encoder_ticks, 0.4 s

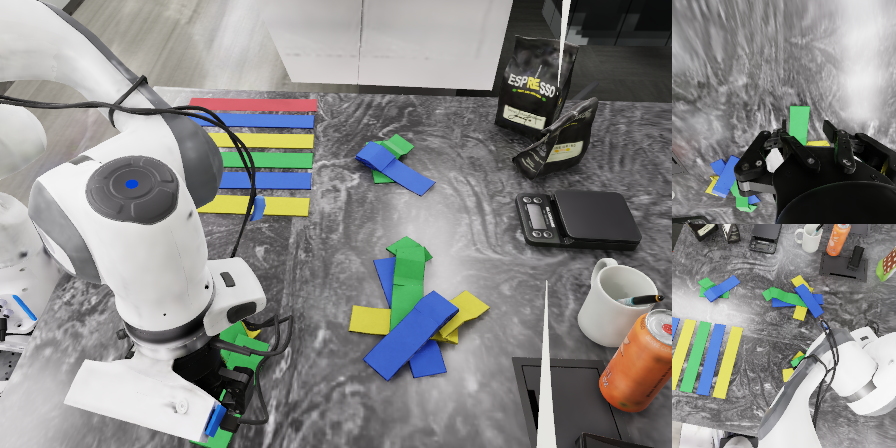R joints -47 3 -2 -118 0 121 -115, 366 -421 84, 0 0 -100, -91 42 0, 66. Camera 472 -766 711, 11 71 -70, 99 -14 1
1511,2079,2027,700,2052,3429,734,66

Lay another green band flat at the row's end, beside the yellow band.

1510,2097,2028,674,2052,3473,739,67
